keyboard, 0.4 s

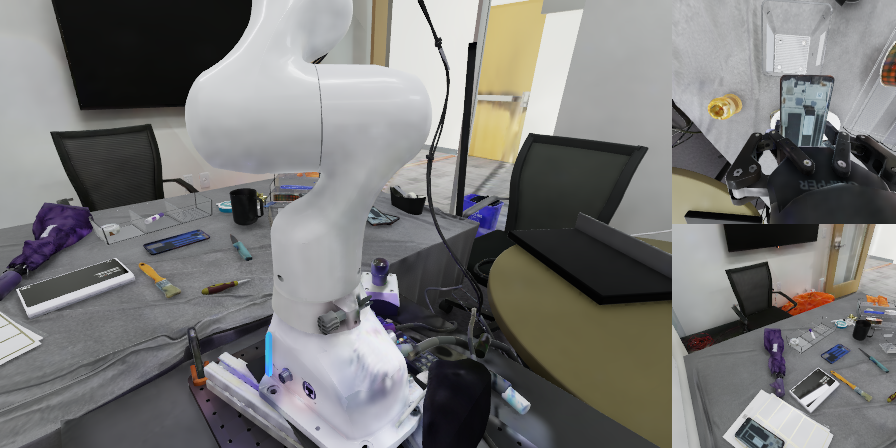R -28 332 1007, -1 100 -1, -18 1 98, 76. Camera 433, 0 38 92, 100 0 0

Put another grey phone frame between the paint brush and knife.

> a95 s64 q34 x20
